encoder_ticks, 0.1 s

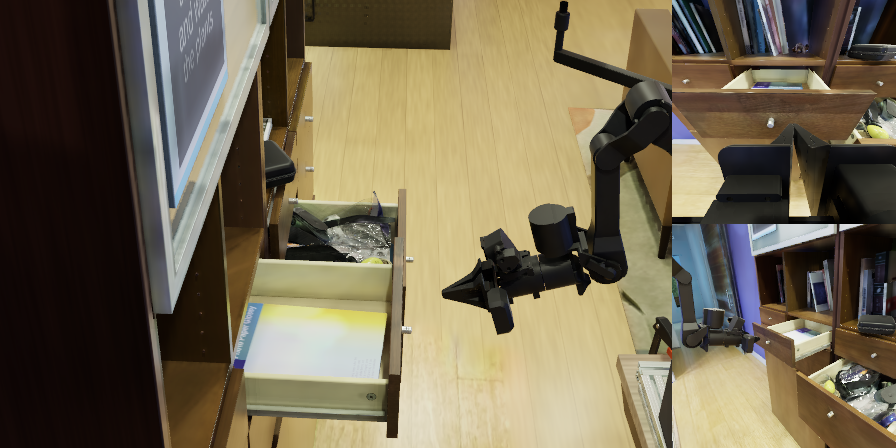R joints 0 133 35 81 -1 0, 456 3 328, 95 2 -30, 2 -100 0, 0. Camera 549 1271 1250, 6 -84 -53, -100 -7 0
2049,3566,2452,2965,2038,2044,0

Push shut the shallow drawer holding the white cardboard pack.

2051,3664,2567,2978,2045,2047,0
